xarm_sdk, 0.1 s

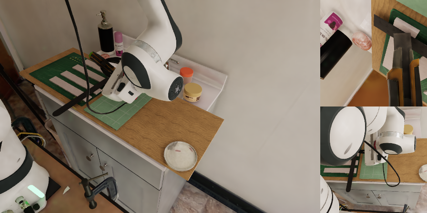R 421 61 103, 23 93 -28, -82 3 -57, 31. Camera -36 -420 533, 63 34 -70, 53 -85 7
arm.set_servo_cartesian([420.9, 61.5, 103.0, -115.8, 50.6, -34.1])
arm.set_gripper_position(323)

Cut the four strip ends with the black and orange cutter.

arm.set_servo_cartesian([404.1, 63.6, 105.2, -115.4, 50.4, -33.9])
arm.set_gripper_position(128)
